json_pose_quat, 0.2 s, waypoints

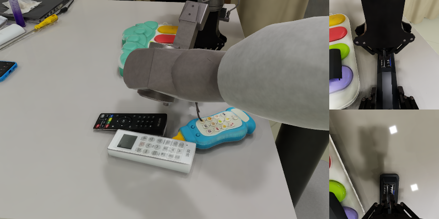R 286 -38 31, 0 -1 -100, -94 34 0, 5. L 309 33 13, -28 -77 -57, -94 34 0, 40. Camera 339 627 417, 6 -77 -64, -100 -8 1
{"right": {"position": [0.286, -0.038, 0.031], "rotation": [0.003, 0.577, -0.817, 0.005], "gripper": 0.005}, "left": {"position": [0.309, 0.033, 0.013], "rotation": [0.379, 0.508, -0.727, 0.265], "gripper": 0.040}}

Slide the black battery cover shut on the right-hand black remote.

{"right": {"position": [0.309, -0.040, 0.056], "rotation": [0.002, 0.598, -0.801, 0.006], "gripper": 0.045}, "left": {"position": [0.310, 0.035, 0.011], "rotation": [0.377, 0.510, -0.727, 0.262], "gripper": 0.000}}
